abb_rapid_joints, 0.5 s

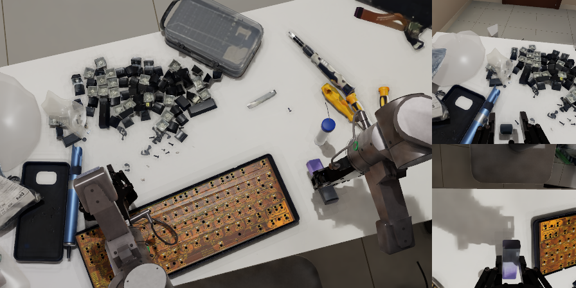R joints 50 72 -73 -120 -35 -43 58, 284 -199 50, 2 25 -97, -3 97 25, 23. L joints 17 18 38 -122 -30 26 61, 379 159 60, 84 17 -51, 20 -98 0, 35. Camera 113 31 1076, 26 -7 -96, -25 -97 0
T_ROB_R: MoveAbsJ [49.7,71.6,-72.9,-120.3,-34.6,-43.2,58.4], vmax, fine, tool0;
T_ROB_R: g_MoveTo 23.2;
T_ROB_L: MoveAbsJ [17.3,17.9,37.9,-122.1,-29.7,25.9,61.1], vmax, fine, tool0;
T_ROB_L: g_MoveTo 35.4;

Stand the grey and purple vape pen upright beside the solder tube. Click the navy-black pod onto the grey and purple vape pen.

T_ROB_R: g_MoveTo 0.0;
T_ROB_L: MoveAbsJ [18.2,19.4,38.5,-119.6,-28.2,21.9,59.1], vmax, fine, tool0;
T_ROB_L: g_MoveTo 36.3;
